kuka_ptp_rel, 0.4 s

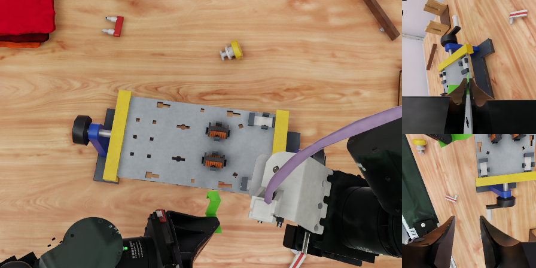R joints 38 71 80 -73 -18 -35, 178 -128 244, 15 50 -85, 97 -23 3, 33. L joints -55 63 30 8 26 70, 164 -11 166, 9 -92 -38, -57 26 -78, 2. Camera 148 -1 755, 24 0 -97, 0 -100 0

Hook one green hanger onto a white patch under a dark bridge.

R: GRIP(33.2)
L: PTP_REL {A1 0.35, A2 10.05, A3 0.07, A4 12.65, A5 8.08, A6 12.15}
L: GRIP(0.0)
